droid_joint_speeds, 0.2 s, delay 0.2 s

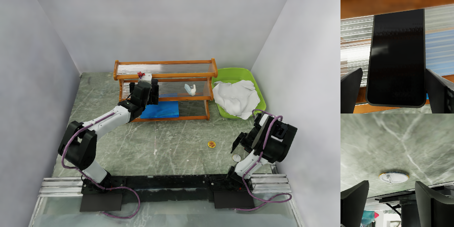R joints -32 97 48 -59 -3 11, 140 -372 20, -21 20 -96, -68 -73 0, 64. L joints -33 93 64 -1 -24 -12, 419 107 178, 89 -9 -45, -11 -99 -2, 87. Camera -186 9 956, 53 -3 -85, -2 -100 2

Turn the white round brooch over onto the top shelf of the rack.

[0.01, 0.00, 0.00, 0.00, 0.00, 0.01, 0.26, -0.23, -0.47, -0.29, -0.23, -0.19, -0.11, 0.00]
